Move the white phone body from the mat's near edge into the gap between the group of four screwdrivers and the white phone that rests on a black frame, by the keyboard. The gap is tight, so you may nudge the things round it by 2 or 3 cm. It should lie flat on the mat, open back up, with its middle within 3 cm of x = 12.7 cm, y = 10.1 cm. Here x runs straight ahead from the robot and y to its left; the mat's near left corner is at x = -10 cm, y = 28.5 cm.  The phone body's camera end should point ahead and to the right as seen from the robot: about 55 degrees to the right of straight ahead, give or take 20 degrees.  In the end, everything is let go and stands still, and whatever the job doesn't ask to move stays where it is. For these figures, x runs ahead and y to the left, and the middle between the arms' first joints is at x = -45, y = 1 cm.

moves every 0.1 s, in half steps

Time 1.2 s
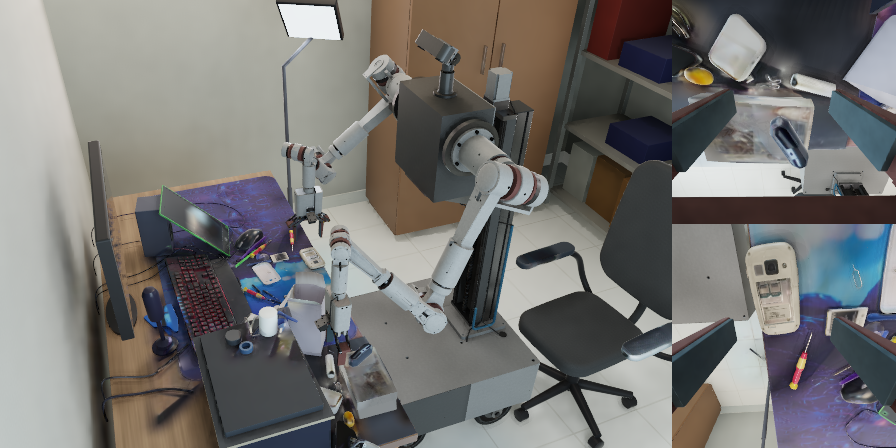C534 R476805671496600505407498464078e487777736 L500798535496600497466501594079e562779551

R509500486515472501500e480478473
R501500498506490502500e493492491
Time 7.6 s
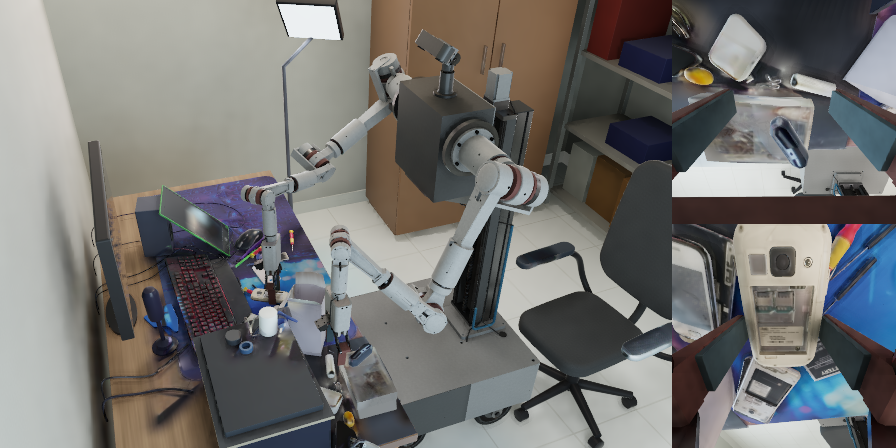C534 R454813607502599483508517598062e488752698 L500798535496600497466501594079e562779551

R501506468498538493490e507480477
R502504473500534494490e508482479
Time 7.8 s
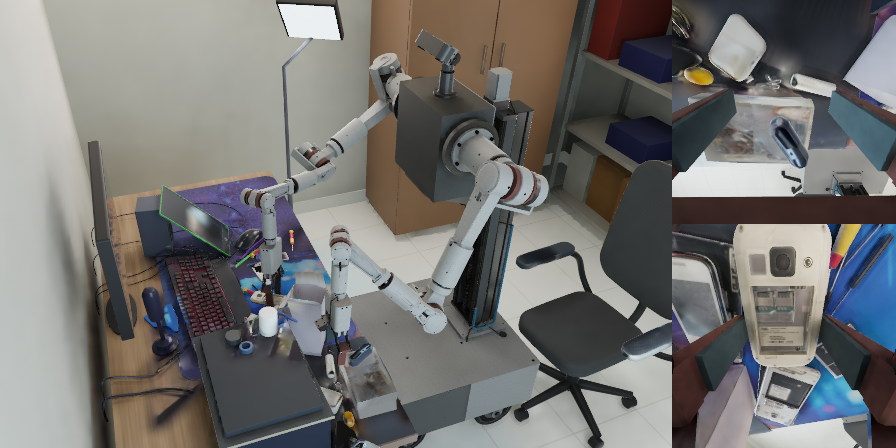C534 R454814603502598482523517596062e488750696 L500798535496600497466501594079e562779551

R503504475500528496490e507484481
R501504479500522496490e506488485
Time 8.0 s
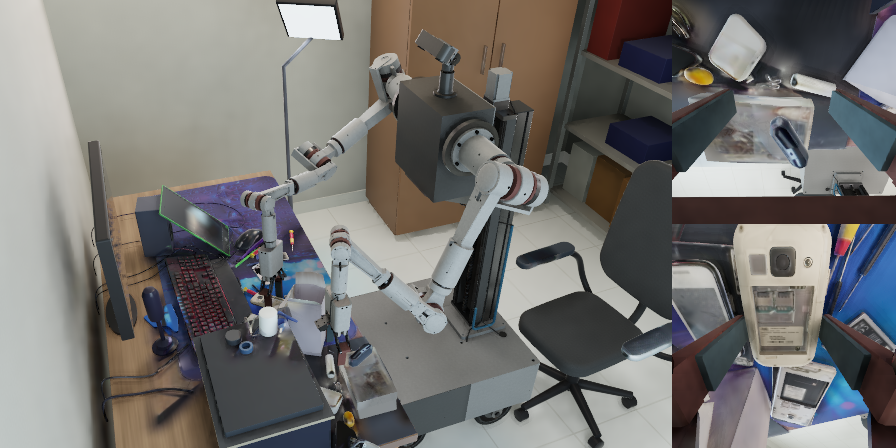C534 R454814600502598482536516592062e489748693 L500798535496600497466501594079e562779551

R501504485500518496490e504490489
R502502488499514497490e503494493
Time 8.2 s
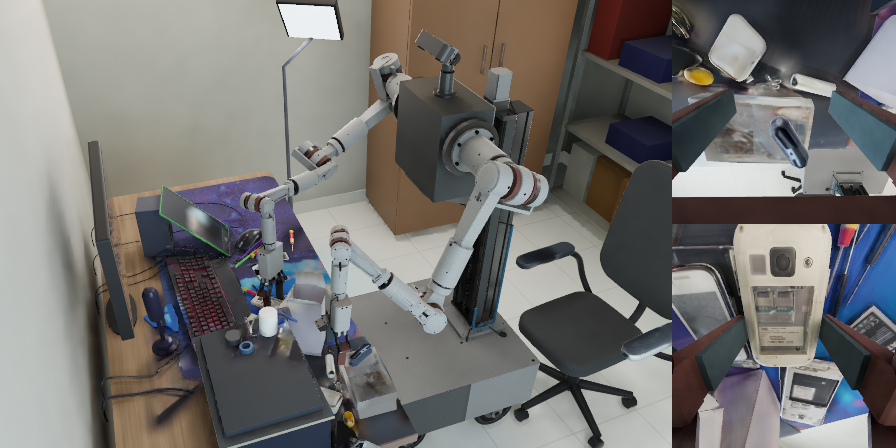C534 R454815599503598481542516589062e490747692 L500798535496600497466501594079e562779551

R502502494500506500490e501498496
Re501498498
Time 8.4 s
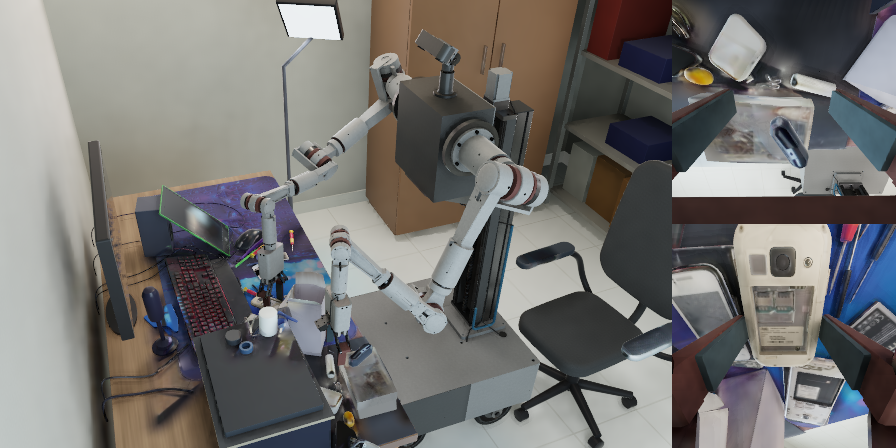C534 R454815598502598481543516589062e490747692 L500798535496600497466501594079e562779551

hold
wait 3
R504510500
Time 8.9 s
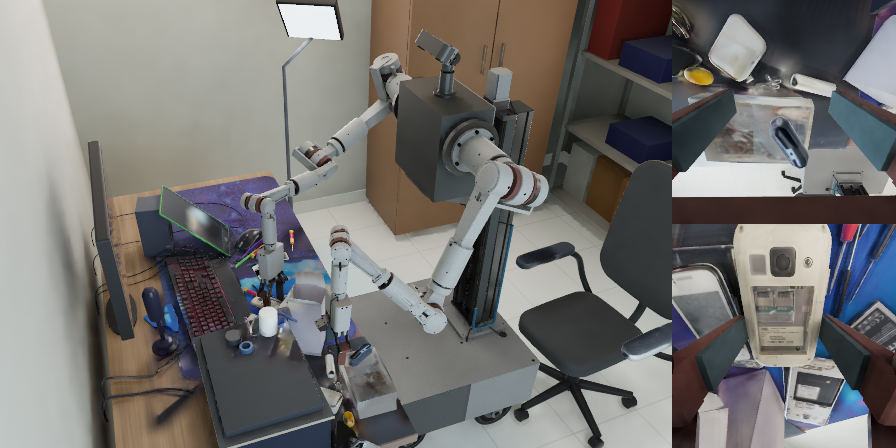C534 R454815598502598481543516589062e490747692 L500798535496600497466501594079e562779551

R508520501
R507524503
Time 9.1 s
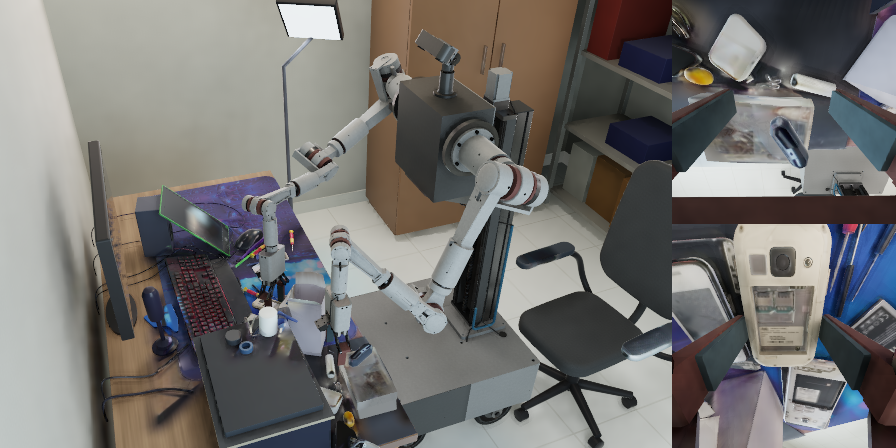C534 R455817598502598481543516589062e491748692 L500798535496600497466501594079e562779551

R506522502
R502516501
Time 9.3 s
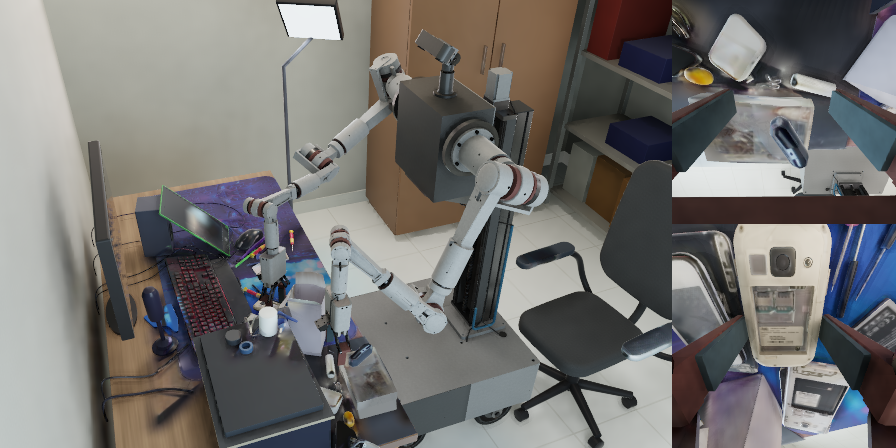C534 R455819598502598481543516589062e491749692 L500798535496600497466501594079e562779551

R499514502
R499510502
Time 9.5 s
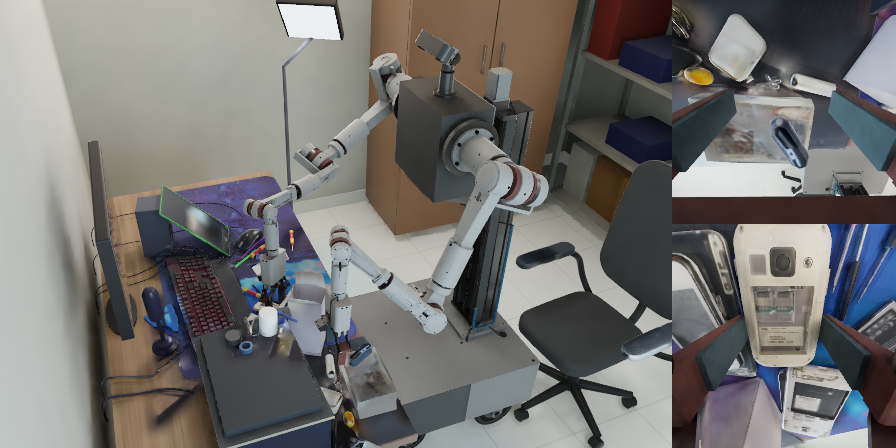C534 R455820598502598481543516589062e491749692 L500798535496600497466501594079e562779551

R502506501
R500504500500500500514
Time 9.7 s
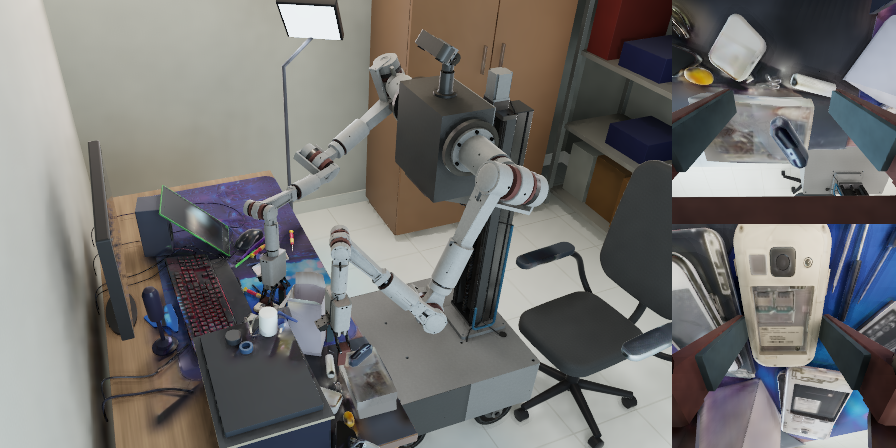C534 R455821598502598481543516589062e491749692 L500798535496600497466501594079e562779551

R500502500500500500507
R500500500500500500505
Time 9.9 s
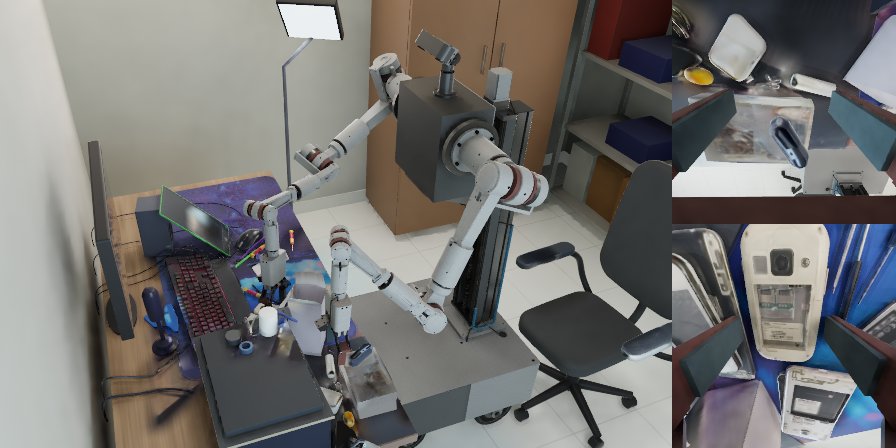C534 R455821598502598481543516589069e491749692 L500798535496600497466501594079e562779551

hold
hold
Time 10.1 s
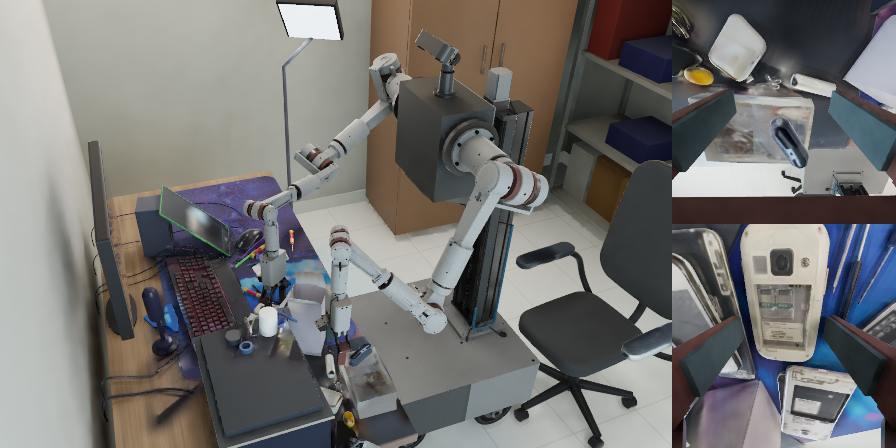C534 R455821598502598481543516589069e491749692 L500798535496600497466501594079e562779551

hold
R499482504
R499464508
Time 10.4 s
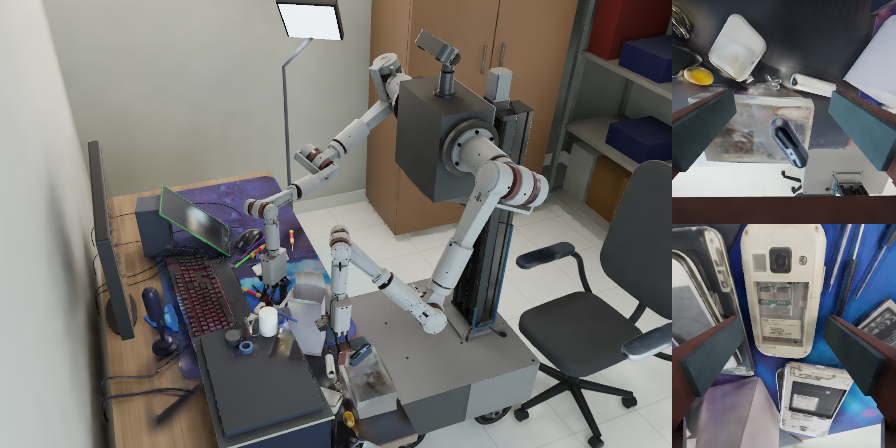C534 R456819599502598481543516589069e491749693 L500798535496600497466501594079e562779551

R496444509
R496432511
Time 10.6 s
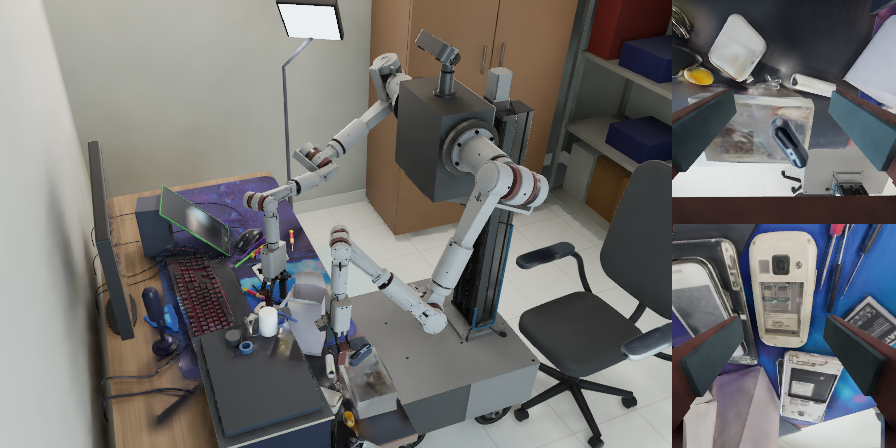C534 R456814600502598481543516589069e490749693 L500798535496600497466501594079e562779551

R495422513500500500509
R494420515500500500509
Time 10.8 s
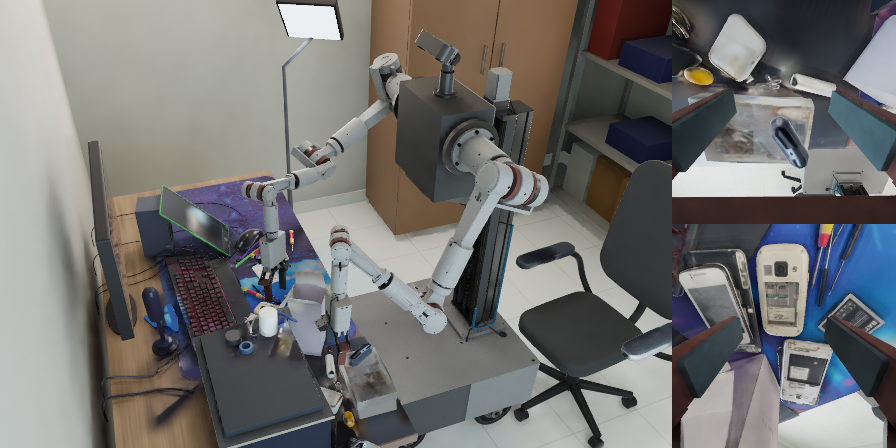C534 R456804602502598482543516589073e488747694 L500798535496600497466501594079e562779551

R495452507497500501507
R498486499
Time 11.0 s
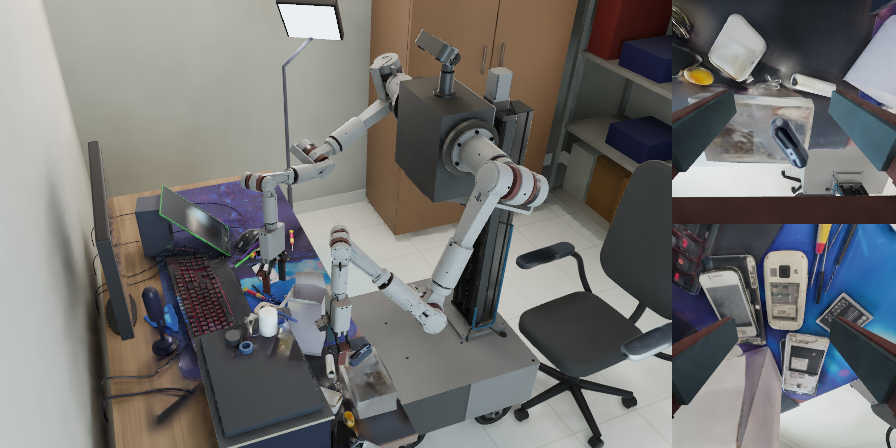C534 R455800602502598480543517589076e487746694 L500798535496600497466501594079e562779551

hold
hold
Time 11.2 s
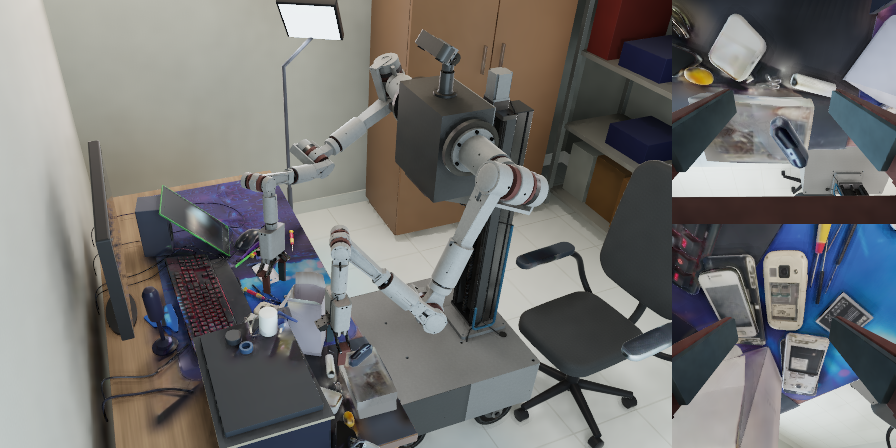C534 R455800602502598480543517589076e487747694 L500798535496600497466501594079e562779551

hold
hold
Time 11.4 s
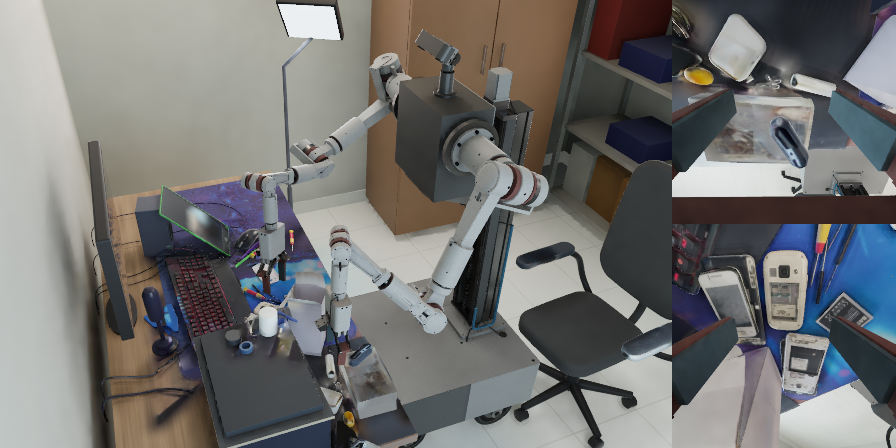C534 R455800602502598480543517589076e487747694 L500798535496600497466501594079e562779551

hold
hold
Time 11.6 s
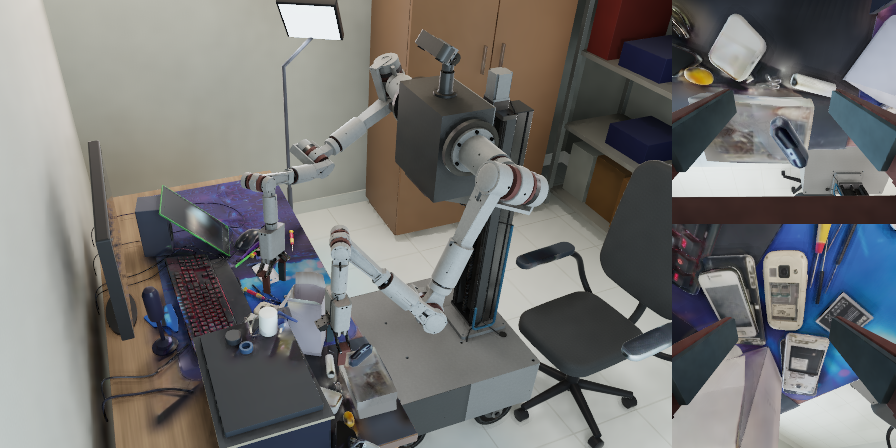C534 R455800602502598480543517589076e487747694 L500798535496600497466501594079e562779551

hold
hold
